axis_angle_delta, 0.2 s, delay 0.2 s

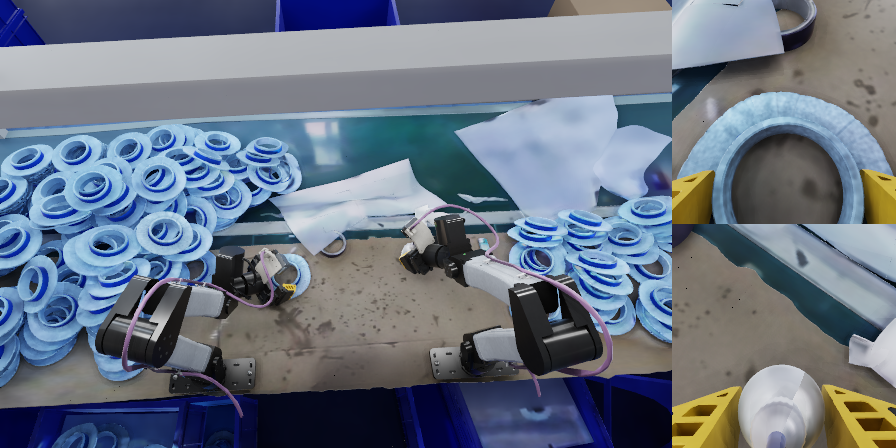R 284 -199 43, 48 41 -77, 64 -77 -1, 42. L 246 146 21, 40 -69 -60, -86 -51 1, 78. Camera -117 0 956, 48 0 -88, -5 -100 -2

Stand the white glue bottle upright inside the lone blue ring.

right position: 0.0 0.0 2.2; rotation: -0.54 0.81 -0.25 0.2; gripper: 3.6
left position: 0.1 0.6 2.4; rotation: -0.57 -0.60 -0.56 0.2; gripper: 6.8
